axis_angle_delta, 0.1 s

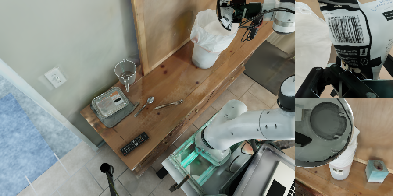R 397 -352 425, 82 51 -24, 11 28 95, 71. Camera 9 447 1073, 36 -28 -89, -64 -76 -2

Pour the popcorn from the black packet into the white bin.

position: 1.0 -1.5 -0.1; rotation: 0.69 0.03 -0.72 2.2; gripper: 3.2
